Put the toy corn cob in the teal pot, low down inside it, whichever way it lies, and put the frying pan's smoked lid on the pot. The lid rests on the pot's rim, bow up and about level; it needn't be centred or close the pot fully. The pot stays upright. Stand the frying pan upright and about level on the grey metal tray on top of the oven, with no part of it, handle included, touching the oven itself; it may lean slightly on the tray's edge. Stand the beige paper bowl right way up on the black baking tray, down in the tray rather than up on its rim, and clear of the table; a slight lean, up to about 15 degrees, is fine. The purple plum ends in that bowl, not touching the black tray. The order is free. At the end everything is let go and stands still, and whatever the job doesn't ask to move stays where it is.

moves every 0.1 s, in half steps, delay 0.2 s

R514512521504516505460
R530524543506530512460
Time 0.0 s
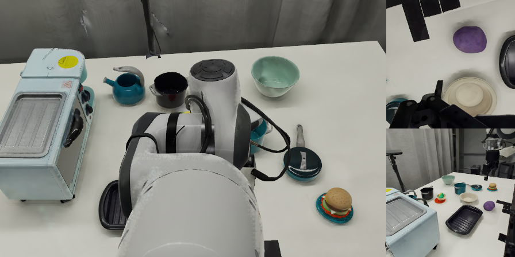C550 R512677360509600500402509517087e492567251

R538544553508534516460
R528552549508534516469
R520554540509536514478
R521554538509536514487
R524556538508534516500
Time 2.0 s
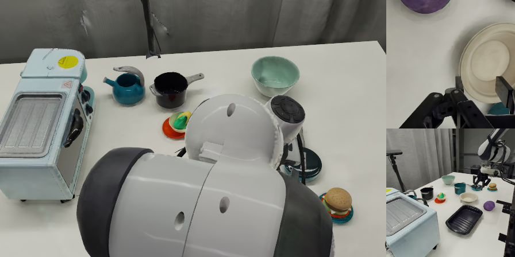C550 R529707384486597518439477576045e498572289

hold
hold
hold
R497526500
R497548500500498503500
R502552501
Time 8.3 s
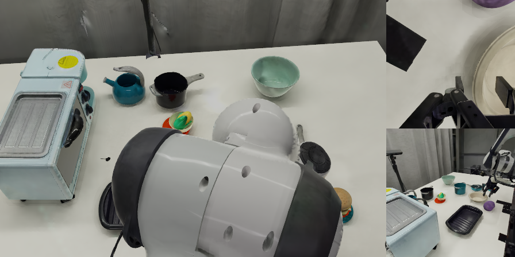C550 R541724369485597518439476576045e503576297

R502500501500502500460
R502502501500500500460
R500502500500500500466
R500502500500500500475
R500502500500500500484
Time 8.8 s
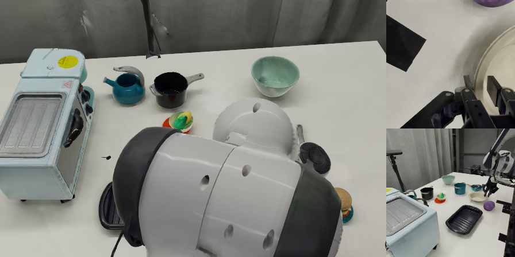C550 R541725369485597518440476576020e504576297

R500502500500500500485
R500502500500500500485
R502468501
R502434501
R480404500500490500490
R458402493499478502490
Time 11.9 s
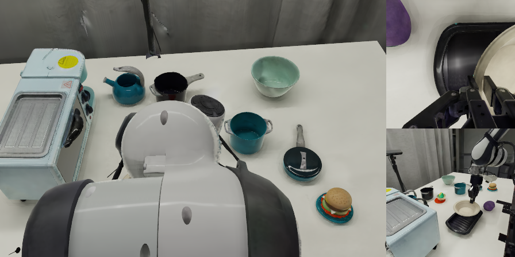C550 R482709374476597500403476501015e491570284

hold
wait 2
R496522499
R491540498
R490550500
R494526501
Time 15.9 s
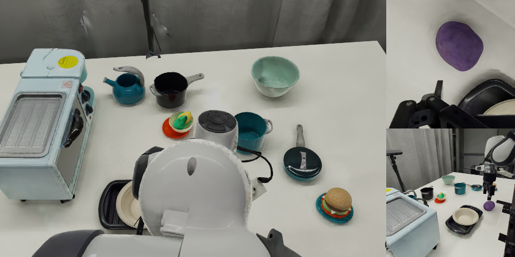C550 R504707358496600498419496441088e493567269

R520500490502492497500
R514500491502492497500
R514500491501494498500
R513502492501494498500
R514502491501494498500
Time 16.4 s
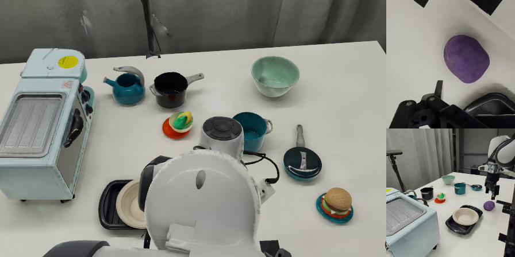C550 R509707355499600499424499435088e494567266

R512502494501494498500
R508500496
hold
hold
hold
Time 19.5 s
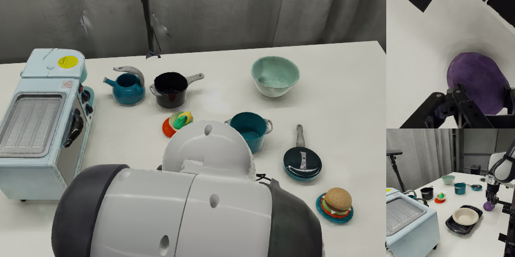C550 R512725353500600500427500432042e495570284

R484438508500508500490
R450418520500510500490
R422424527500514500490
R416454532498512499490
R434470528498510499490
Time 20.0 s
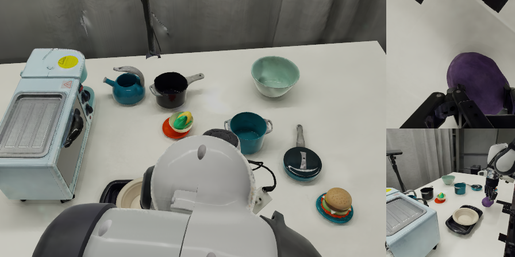C550 R506714356500600501423500436041e494568274

R446480525498510499490
R439484524500510500490
R432486527500510500490
R438488529500510500490
R438492529498508499490
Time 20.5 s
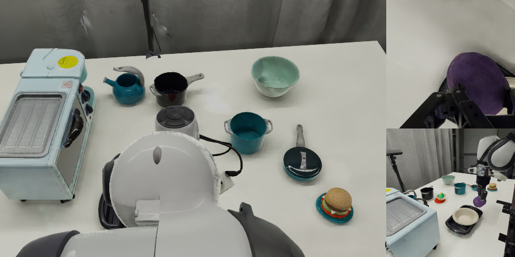C550 R487707364500600500417500444041e490567273

R440494527497508500490
R464498515
R473498512500504500490
R473500512501506498490
R464500515
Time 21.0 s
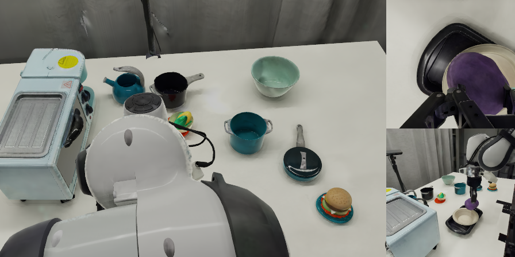C550 R474705369500600499414499449041e488568278

R475500514500504500490
R494498508
R492498507
R488500506
R484500508
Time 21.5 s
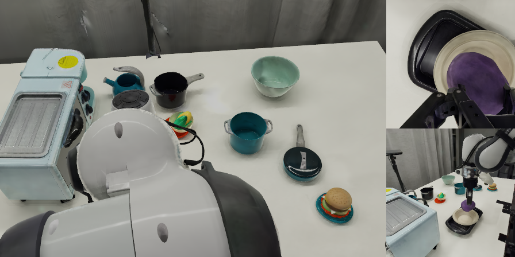C550 R467706372500600500412500452041e487569280

R488500506
R489500504
R488500506
R491500506
hold
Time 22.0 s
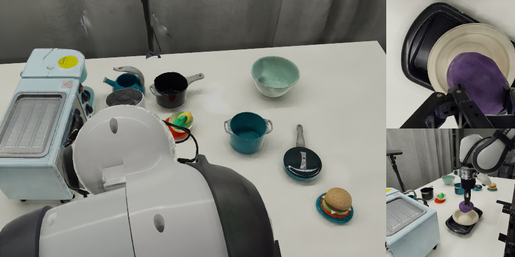C550 R464706374499600500412499452041e486569282

R503498500
R504496501
R504496501
R503498500
hold
hold
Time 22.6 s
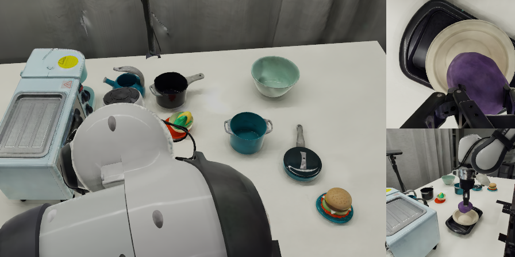C550 R463706374500600500412499452040e486570283

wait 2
R500528500
R500552500
R499552502501502498490
R499538504
R500526503
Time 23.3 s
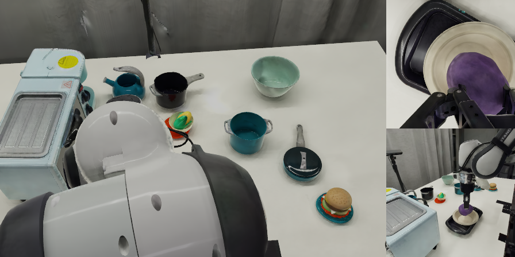C550 R463712374500600499412500453040e485571287

R500534500
R500532503
R500522503
R500510503
R500512503
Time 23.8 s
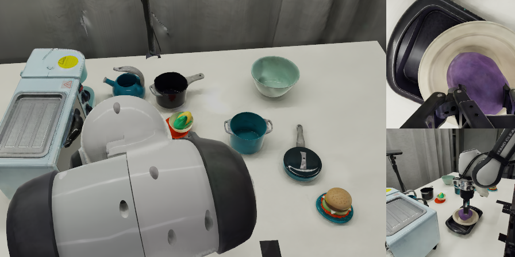C550 R463720374501600500412500453040e484573293

R500514503
R500518503
R500518503
R500512503
R500506503
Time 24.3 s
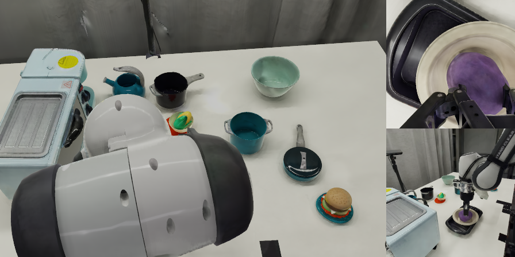C550 R463723374501600500412500453040e484574296

hold
R500502503500500500540
R500502503500500500540
R499502502500500500540
R500502500500500500540
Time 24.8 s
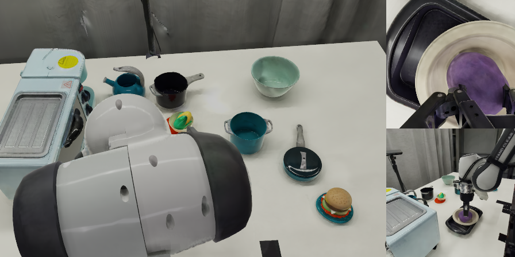C550 R463724374501600500412501453043e484575297

R500502500500500500532
R500500500500500500524
R500500500500500500515
R500500500500500500507
hold
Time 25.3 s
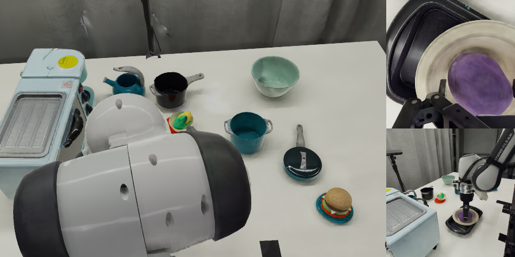C550 R463724374501600500412501453084e484575296

hold
R500466500
R500434500
R507410518503516500500
R512418537506532499500
R518454556507538498500
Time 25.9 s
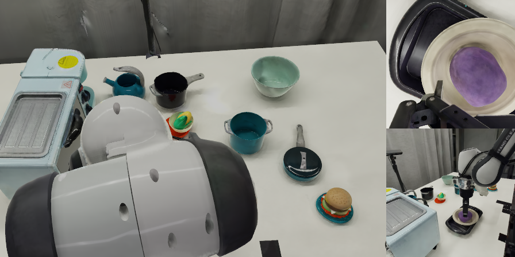C550 R463715375501600501410501455088e484573292

R519476562507536498500
R519490564508536499470
R519490567508538499470
R521488566508538496473
R518490566508536496482
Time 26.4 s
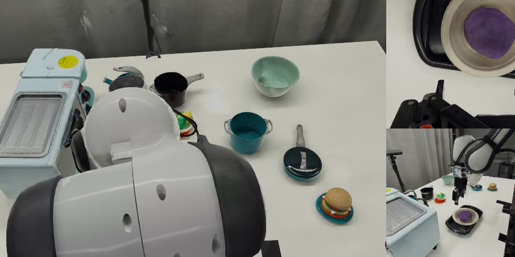C550 R468705390503600508401504488081e486572291

R518492566508536496491
R519494567507538498500
R519494567507538498500
R519494567507538498500
R519496567508538496500
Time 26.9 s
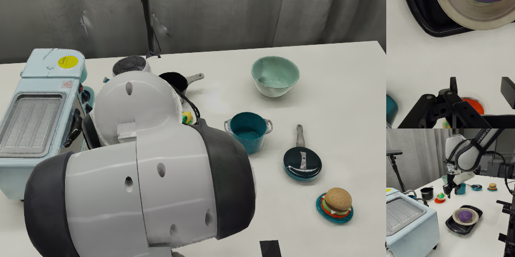C550 R473703407509599513403505524058e485577300

R519496567508538496500
R519498567508536496500
R519498567508536499500
R519500567508538499500
R517502563507536498500
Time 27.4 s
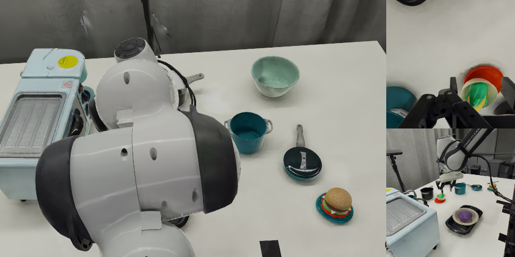C550 R479702425516597517418504557058e482583310

R510502540502522497500
R506500532502516497500
R508500529503516500500
R510502533503514500500
R507504528503512500500
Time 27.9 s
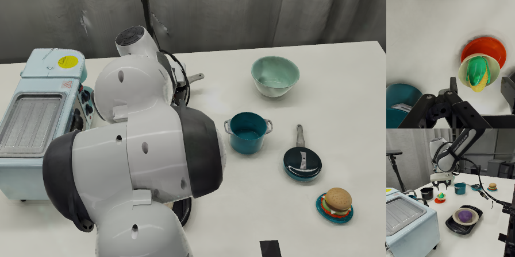C550 R482702437522596517434502575058e479590318

R504500518503510500500
R502500514
R503502512
R504504515
R502502514
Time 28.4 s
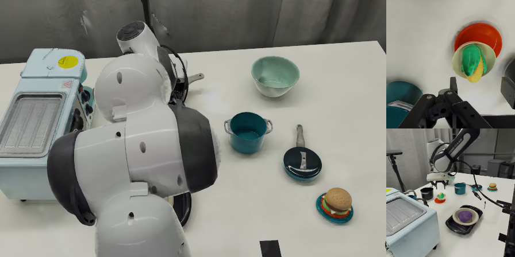C550 R484703443524595518440500580058e478594321

R500502513
R500500507
R499500502
hold
hold
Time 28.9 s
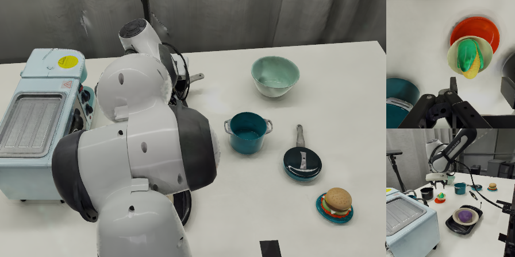C550 R485703446525595518440500580058e478597324

hold
hold
hold
hold
hold
R506528502
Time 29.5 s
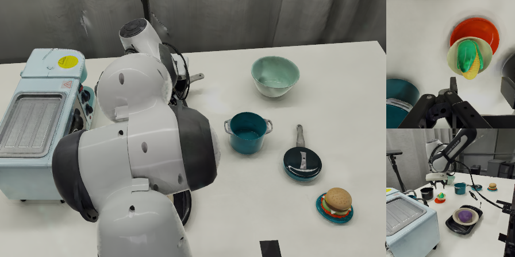C550 R485703446524595518440500580058e479597324

R512550507499498502500
R513550510
R509536512
R502522507
R502530507
R506528509
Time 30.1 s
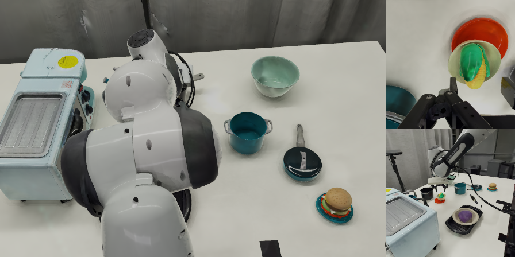C550 R487712447523596517440501580058e479601327

R507520508
R502510504
R502512504
R502514504
R504516505
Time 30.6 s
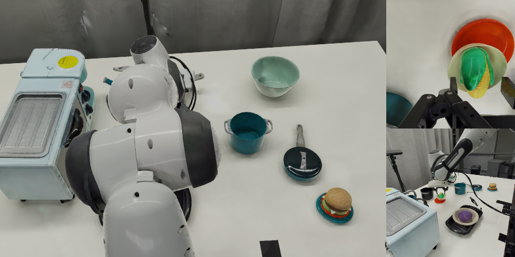C550 R488717448523596517440501580058e479604329

R504514505
R501508506
R500504503
R500502503500500500460
R499502502500500500460
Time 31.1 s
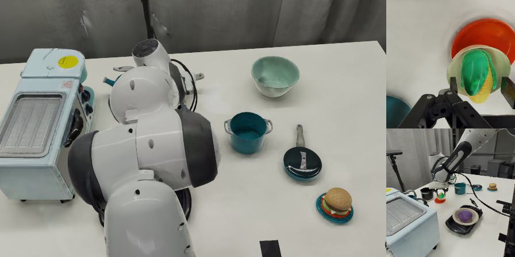C550 R489720448523596517440501580058e479606330

R499502502500500500460
R499502502500500500460
R502502501500500500463
R502500501500500500464
R500500500500500500464
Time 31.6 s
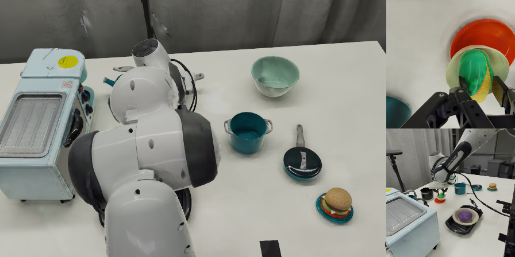C550 R489720448523596517440500580037e479606330

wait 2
R500468500
R500434500
R524414491495484504490
R547422480488468506490
R567452478488468509490
